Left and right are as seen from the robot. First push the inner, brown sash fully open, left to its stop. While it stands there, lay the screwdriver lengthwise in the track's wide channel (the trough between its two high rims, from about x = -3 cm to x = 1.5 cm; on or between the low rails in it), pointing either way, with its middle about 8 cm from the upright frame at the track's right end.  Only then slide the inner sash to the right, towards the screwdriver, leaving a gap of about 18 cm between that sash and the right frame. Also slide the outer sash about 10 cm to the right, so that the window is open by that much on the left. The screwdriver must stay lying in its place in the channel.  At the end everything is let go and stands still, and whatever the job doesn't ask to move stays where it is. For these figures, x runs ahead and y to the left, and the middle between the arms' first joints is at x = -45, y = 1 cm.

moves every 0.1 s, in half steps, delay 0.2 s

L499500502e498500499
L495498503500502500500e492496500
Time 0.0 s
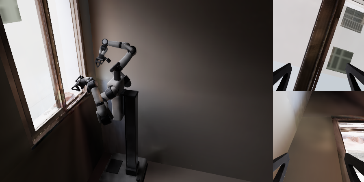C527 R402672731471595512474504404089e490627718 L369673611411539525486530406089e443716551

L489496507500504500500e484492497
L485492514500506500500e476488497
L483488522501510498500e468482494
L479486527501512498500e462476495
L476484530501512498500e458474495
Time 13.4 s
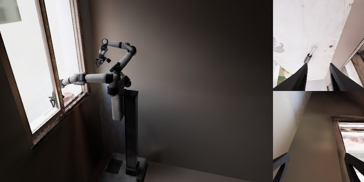C527 R402672731471595512474504404089e490627718 L311738628500588452596486475036e390661619

hold
L491514483496508505495
L483528466493514508495
L485534460491516508495
L486530462491512508500
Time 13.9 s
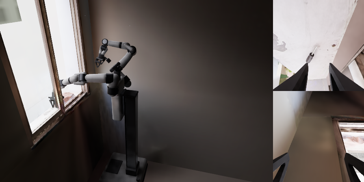C527 R402672731471595512474504404089e490627718 L309740626494587451595489471032e390661619

L490526470494510506500
L496516484497506503500
L496514484498504501500
L495514484497506503500
L497518482496506501500
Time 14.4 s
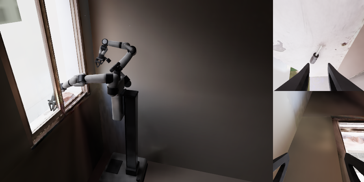C527 R402672731471595512474504404089e490627718 L306744620485584448593494463030e389662616

L499516483496506501500
L498514487498506501500
L498514485498504501500
L498514485498504501500
L501512490
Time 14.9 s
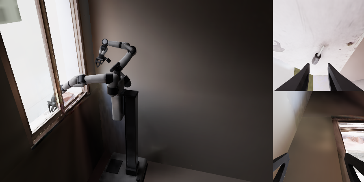C527 R402672731471595512474504404089e490627718 L304746617481583447591495459030e389662614

L502508494
L503506497
L502506499
L503506497
L503506497
L502504499
hold
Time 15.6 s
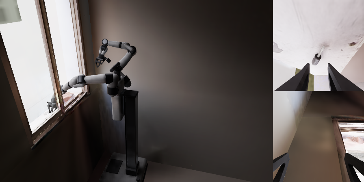C527 R402672731471595512474504404089e490627718 L304747616480582447591495459030e389663614

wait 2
L499510498
L500518494
L500522494
L497510495
L495506494
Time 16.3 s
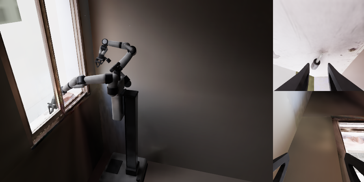C527 R402672731471595512474504404089e490627718 L305751616481583447590494458030e388664613

L494506494
L496512493
L496512493
L495508494
L495504494499498502495
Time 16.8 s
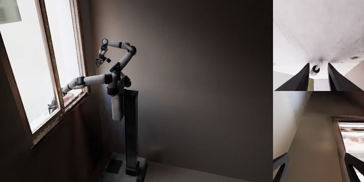C527 R402672731471595512474504404089e490627718 L305754615481583447590494458030e387666613

L497502495499498502495
L499502496499498502492
L499502496500498500492
L501502498500500500492
L501502498500500500492
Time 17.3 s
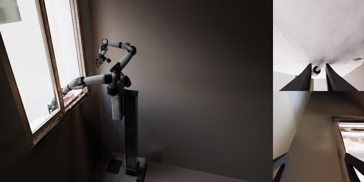C527 R402672731471595512474504404089e490627718 L304754614480582447591495458018e387666613

L500502500500500500493
L499498502500500500495
L501500502500500500495
L501500502500500500495
L499500502500500500495
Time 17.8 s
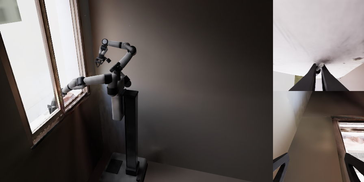C527 R402672731471595512474504404089e490627718 L304754614480582446591495459005e387666613

hold
hold
L501500502500500500506
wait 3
L507498519504498499500
L515494538507494496500
L524494560517492493500
L529498576524492491500
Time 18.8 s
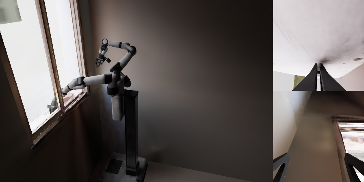C527 R402672731471595512474504404089e490627718 L306754617483584448592495461004e387666614

L529498576524490491500
L529498570524490491500
L528498571526492491500
L531498570526492491500
L529496568525492493500
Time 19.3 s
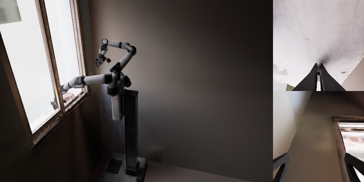C527 R402672731471595512474504404089e490627718 L311754634491593465594496467004e387665615

L530496566525492495500
L528498565526494496500
L528498565526496496500
L527498563524496497500
L526500558522496496500
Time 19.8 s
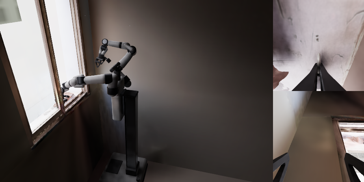C527 R402672731471595512474504404089e490627718 L319753651498599486596498472004e387664614

L515500534513498498500
L514500529511498497500
L515500534514498496500
L519500539514500496500
L513502525509500497500
